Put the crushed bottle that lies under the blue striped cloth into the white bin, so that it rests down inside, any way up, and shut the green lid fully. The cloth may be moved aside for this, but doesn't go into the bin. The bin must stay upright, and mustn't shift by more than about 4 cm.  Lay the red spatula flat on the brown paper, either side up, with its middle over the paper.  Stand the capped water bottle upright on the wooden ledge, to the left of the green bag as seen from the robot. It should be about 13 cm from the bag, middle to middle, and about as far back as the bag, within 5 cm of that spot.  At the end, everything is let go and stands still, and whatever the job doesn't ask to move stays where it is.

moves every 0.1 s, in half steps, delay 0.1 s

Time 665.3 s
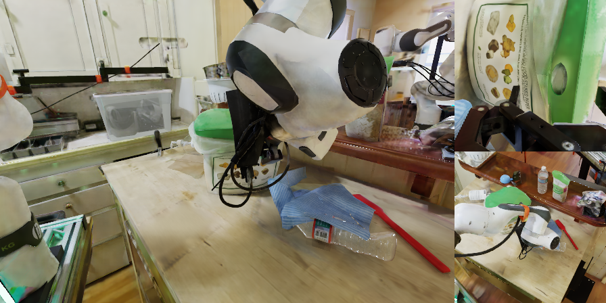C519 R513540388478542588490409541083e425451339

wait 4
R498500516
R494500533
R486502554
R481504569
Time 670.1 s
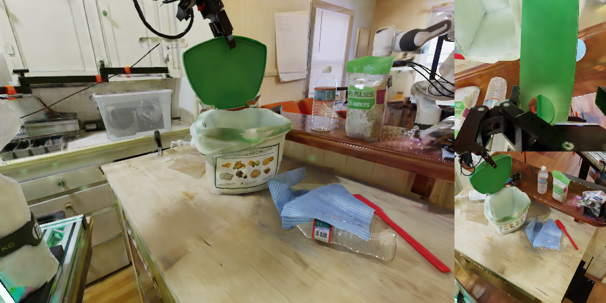C519 R502486451541591510476500597083e394440356

R497500497
R498500496
R498500496
R498500496
R498500496
R497500497
R497500497
R491484489
R486468482
R478440457501502502500
R472418438502504504500
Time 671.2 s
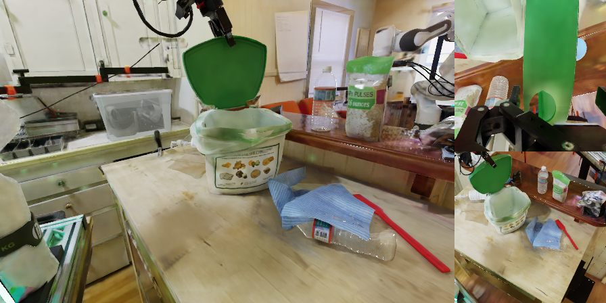C519 R501483448542590509478501597083e392440355

R477422410504512509500
R487436391505516513500
R517480374506518519500
R540518368507516521500
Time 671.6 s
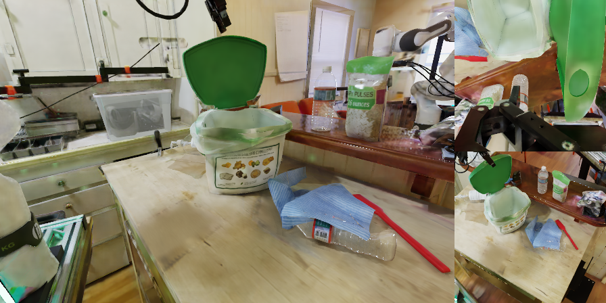C519 R499472435540591505487500599083e387439352

R563556372507512523500
R573580378508510525500
R577596388508508525500
R579600400509506522500
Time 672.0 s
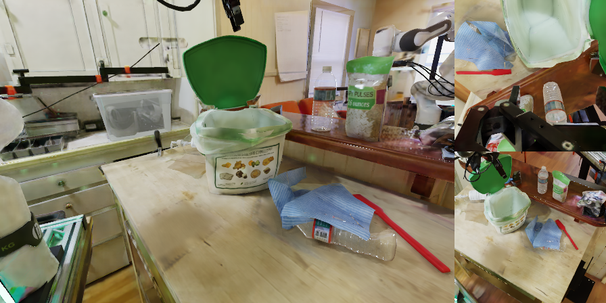C519 R509478413531595503498498600083e388438350

R582606407509506522500
R587608412510508520500
R589610417512510519500
R590612419513512516500
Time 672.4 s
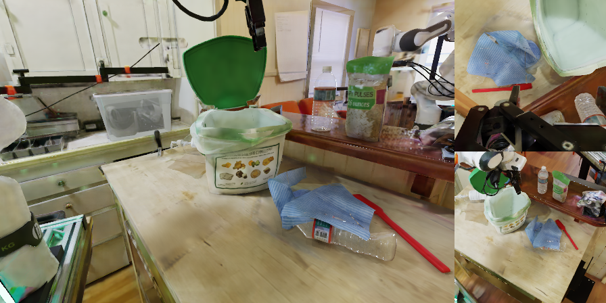C519 R520494394519598501506498600083e396440349

R589616422513516516500
R589618424513518516500
R590618425513520516500
R595616426513520516500
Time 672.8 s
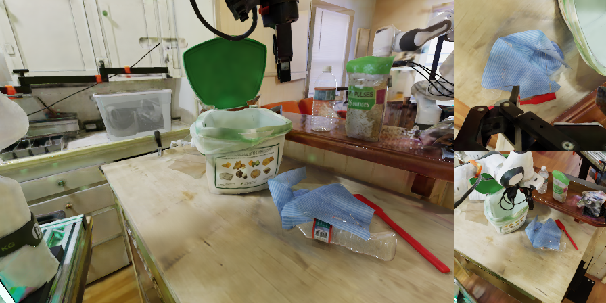C519 R531514377508600501519498598083e410443347

R598616424513522516500
R602616423513522516500
R603614424513522516500
R603610424513522516500
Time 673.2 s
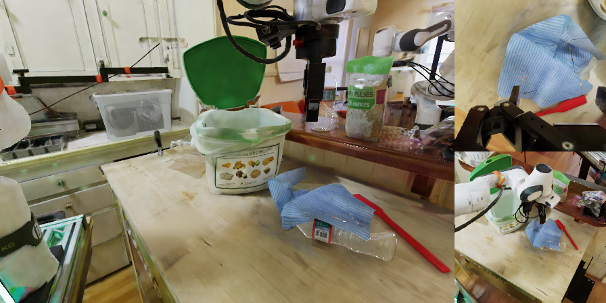C519 R543532361500600502531498595083e424451345

R599604426513522516500
R597600427511522517500
R590588436512520514500
R585580445512518514500
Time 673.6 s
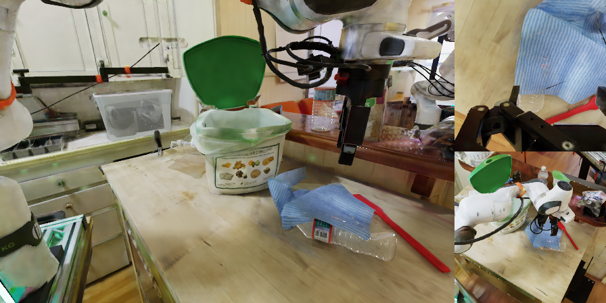C519 R554547347491600503541500591083e440464342

R577570457512516512500
R571560464512514508500
R565550473511512506500
R554544479510510504500
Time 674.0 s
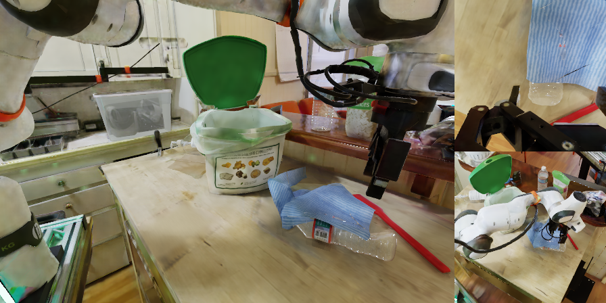C519 R560555339486599505546502589083e451477339

R548536484510510504500
R542532487512508502500
R538530488511508500500e545650483
R537532489511508500500
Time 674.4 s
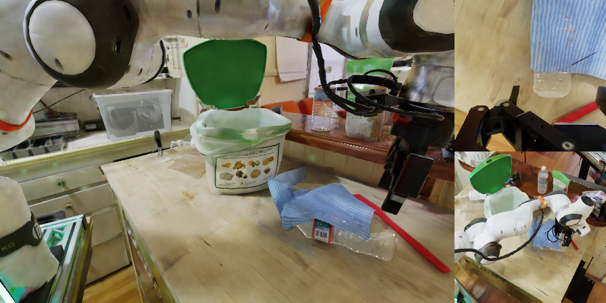C519 R565559336482598506550504587083e458492337

R528530490508506494500
R522524501507500495500
R516516508507500495500
R510510509507500497500
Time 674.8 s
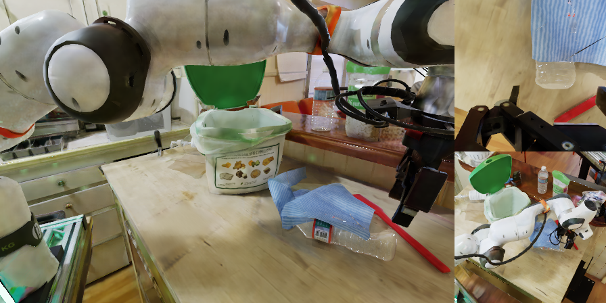C519 R568563333484598507552502585083e461503336

R508506508507500497500
R506506508508500499500
R506508508508500499500
R504510505506500500500
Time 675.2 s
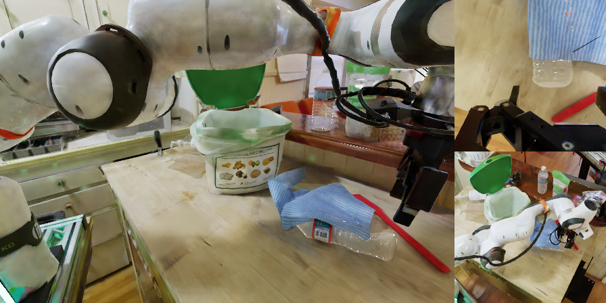C519 R569563334485598509553500585083e461505336

R503508501
R501504497
hold
R498496496
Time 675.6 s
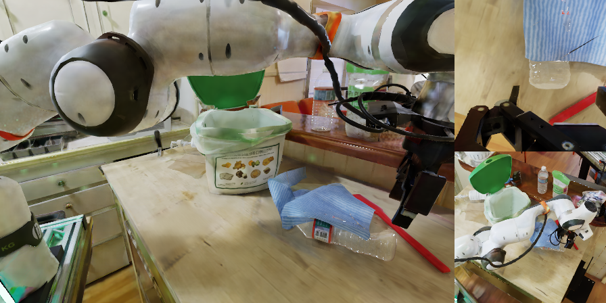C519 R569564334485598510553499585083e461507336

hold
hold
hold
hold
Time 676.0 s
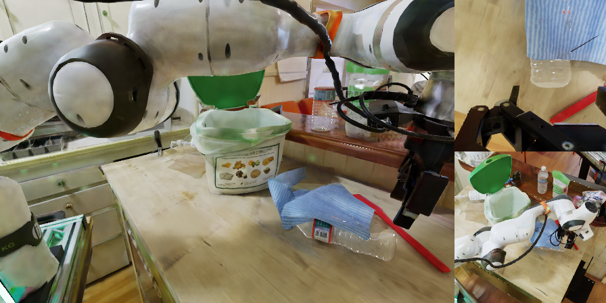C519 R569564334485598510553499585083e461507335

R499512503504498498500
R502518504506498498500
R497524503506500498500
R497538503507500497500e478404505
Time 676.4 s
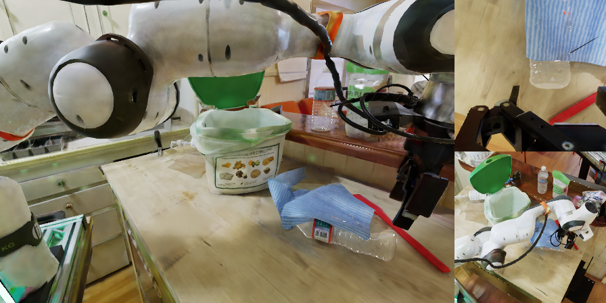C519 R569565334485598512552497586083e461506335

R493550505509500496500e477400503
R480558510513500499500
R474564515514500503500
R472562516511500506500
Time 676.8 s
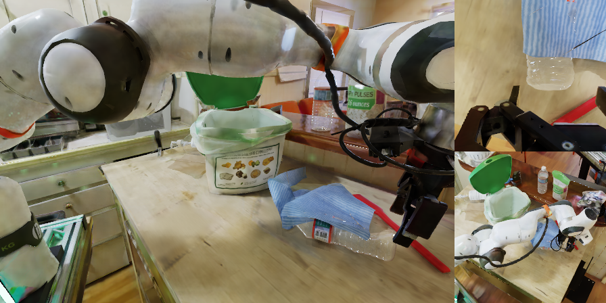C519 R570573334487598516552493585083e460502335

R476562516510500509500
R485550517507500506500
R491542515506500504500
R496528510
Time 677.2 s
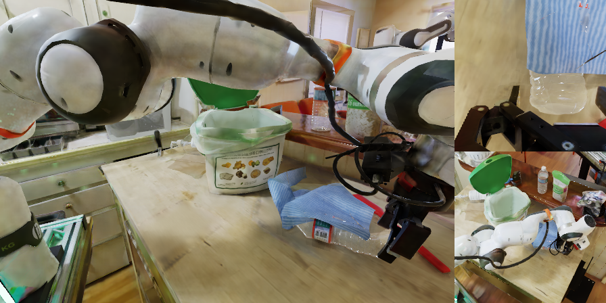C519 R566583336482596520552492585083e460502334

R500514506
R504504505
R506500504
R506500504501500497460
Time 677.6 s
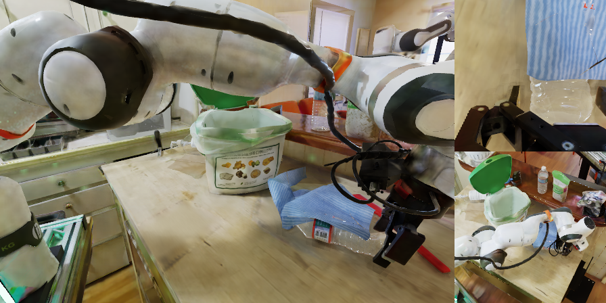C519 R566584336481596521552491585083e461504334

R504502505501500497460
R503502503499500498460
R504502500499500498460
R502504499499500498460
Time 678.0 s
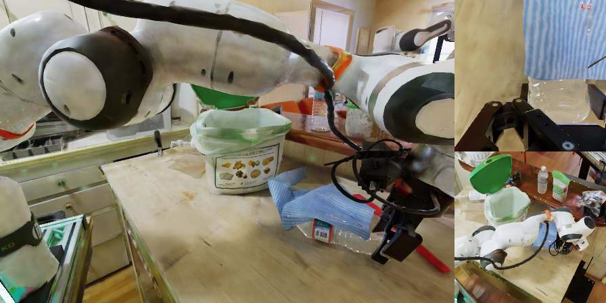C519 R566584337482596522552491585064e461504334

R502504499499500498460
R502504499499500498460
R499504498
R497504499
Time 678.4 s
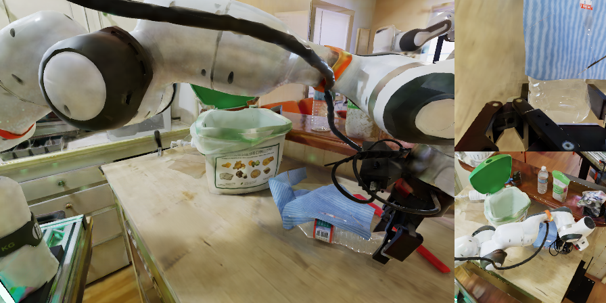C519 R567584337482596522552490585064e461503334

R497504499
R497504499
R497504499
R497502499
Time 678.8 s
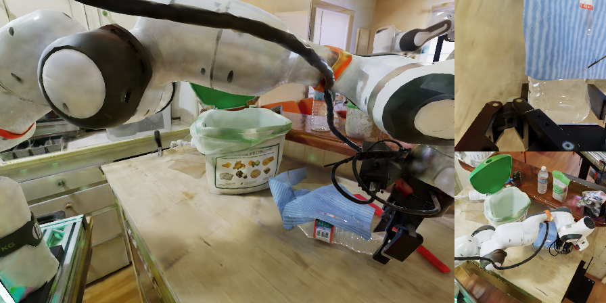C519 R567584337483596522552490585064e461503334

R501494487497500499490
R504484474496500495490
R503470451492500490490
R500456428488500486490
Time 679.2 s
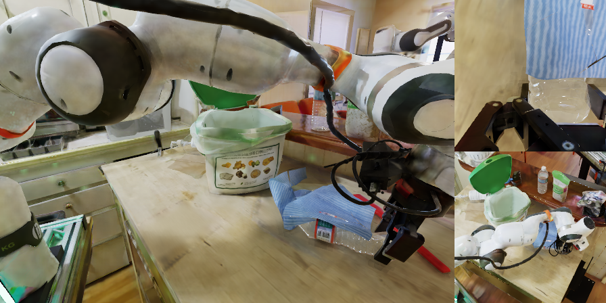C519 R568584336485596521552489585064e460501334

R490440409484500483490
R481424402484498483490
R472408408483498479490
R466398414479498476490
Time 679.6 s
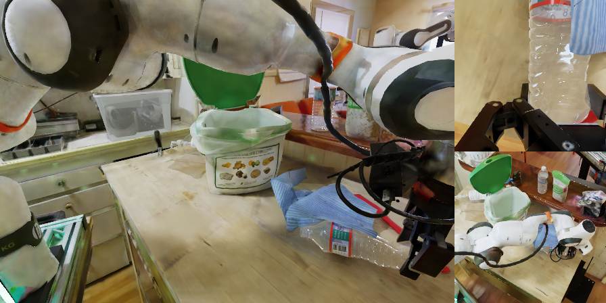C519 R570579323496599516551489585064e456490332

R462398431479500476490
R461400447479500476490
R463418463484500483490
R468434475486498486490
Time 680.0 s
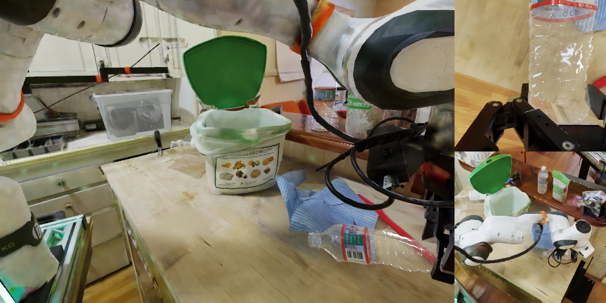C519 R568565312512599506550489586064e447473332

R475456487491498493490
R485470491492498497490
R493478494494500500490
R500480494
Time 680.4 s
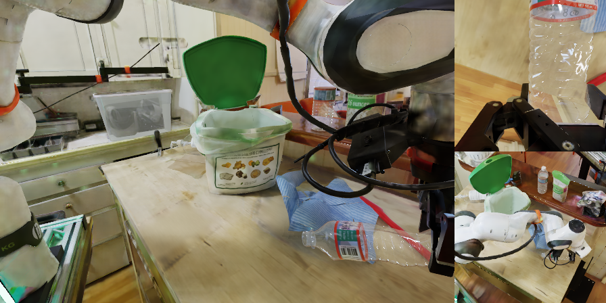C519 R565562311515599504549489586064e442466333

R504478494
R506476493
R507478495
R506484498
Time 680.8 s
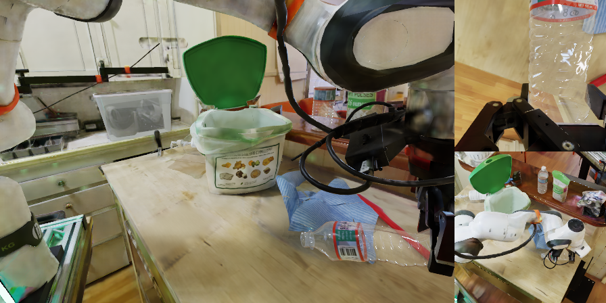C519 R565561310515599502548491587064e442466334

R504492498
R504498498
hold
hold
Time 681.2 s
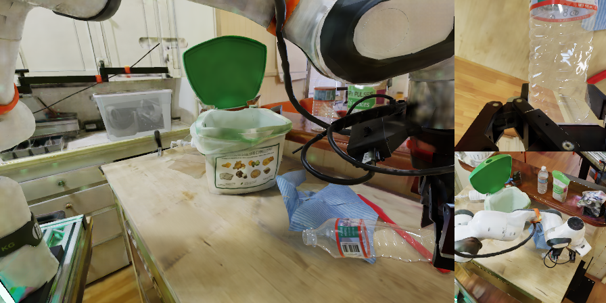C519 R565559310515599501549491587064e441465334

R503504501
R504504500
R504506500
R506506500
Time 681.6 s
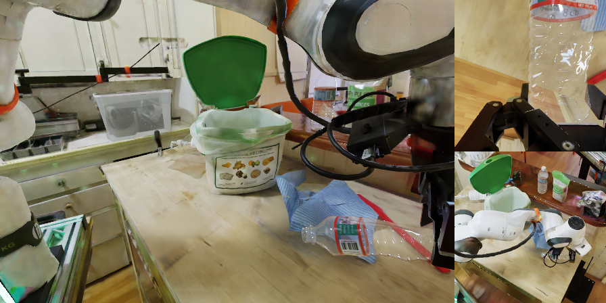C519 R565559310514599502549492587064e442465334

R504506500
R502502499
R502500499
hold
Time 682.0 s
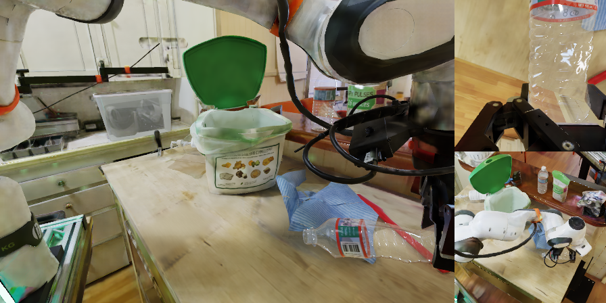C519 R565560310514599501549492587064e442466334

hold
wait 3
R494488516501496497490
R491474530500494496490
R480442567499486492490
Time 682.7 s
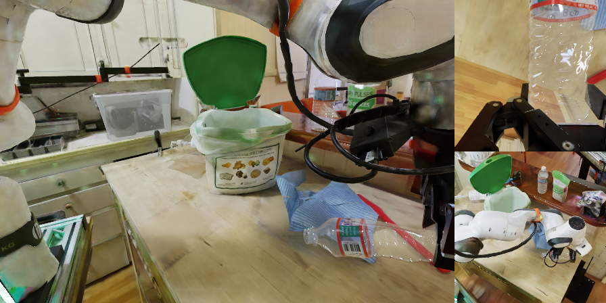C519 R566560310514599501549492587064e442465335

R469414602497480488490
R454390628496474486490
R442380641498472484490
R435378640498472484490
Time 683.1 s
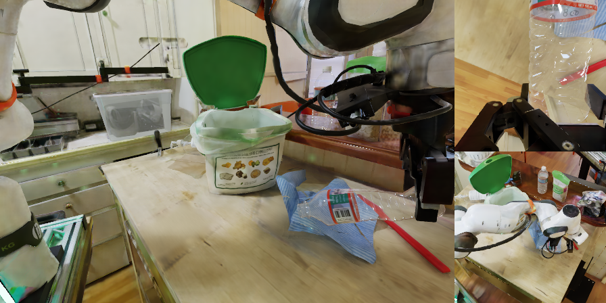C519 R565548324518598501541491591064e437460338

R431382635497472482490
R432388633497472482490
R433392630497472482490
R436394631497472482490
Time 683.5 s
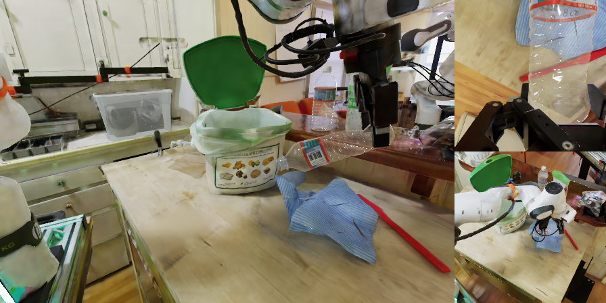C519 R559529345525597503527490596064e424450343

R439394630497472482490
R438398630497472482490
R436400633497472482490
R431410635495472483490
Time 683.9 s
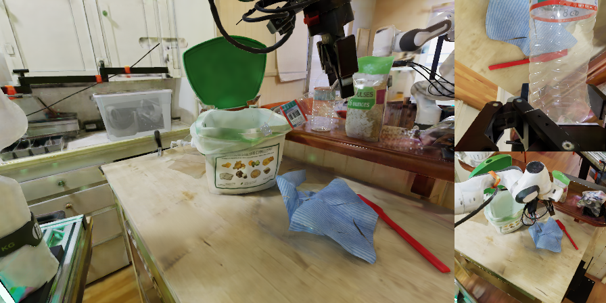C519 R553512367532594506511490599064e413445346

R428416639495470483490
R421434644495468483490
R418448645495466483490
R411488639496466480490
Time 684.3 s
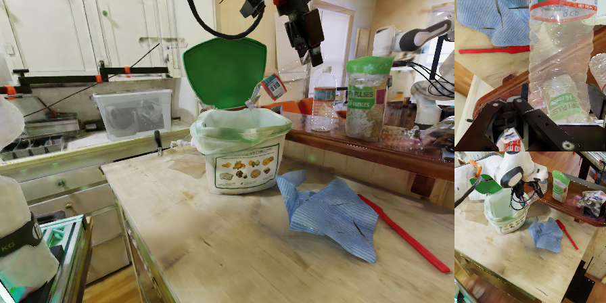C519 R543498393539592510493492599064e404441349

R410520633495466478490
R406570613495468478490
R404606597496470480490
R406628576497474482490
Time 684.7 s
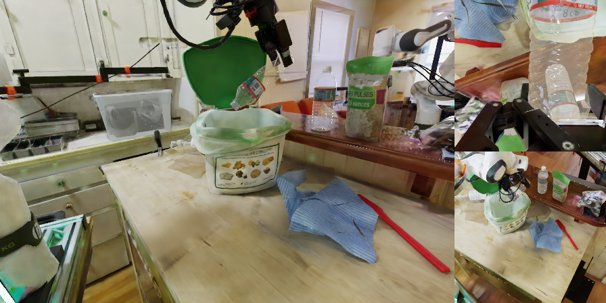C519 R534501412544589514477495597064e398440350

R411636561498476484490
R427634539498482486490
R445628523502488488490
R464622508502494490490
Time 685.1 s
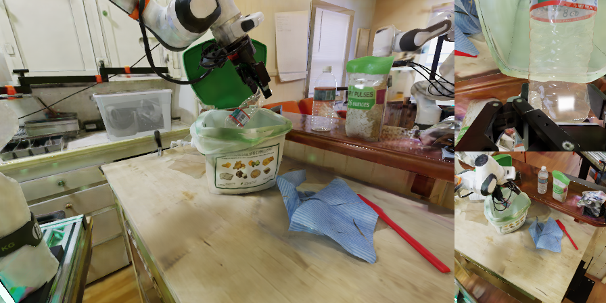C519 R523522423547586518466499594064e396440351

R481620501503496492490
R489612500502498495490
R496604500
R498580501505498496490
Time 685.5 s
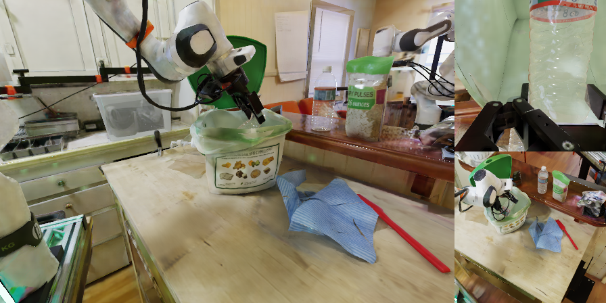C519 R520543423549586517465501594064e401441353

R500562500506498498490
R498544501506498498490
R497532499505498496490
R496518500505498496490
